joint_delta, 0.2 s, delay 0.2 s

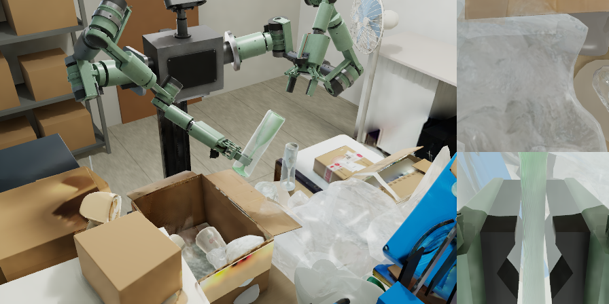R joints 36 80 -38 -118 18 59 -70, 539 -49 398, 75 55 -37, -66 62 -42, 9. L joints -4 73 -71 -98 -80 121 -4, 476 178 545, 30 -50 -82, -96 -17 -24, 75. Camera 1492 -620 1188, -73 39 -56, 47 88 0

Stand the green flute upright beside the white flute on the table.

R504499488528360461464491 L441532494605509455673500
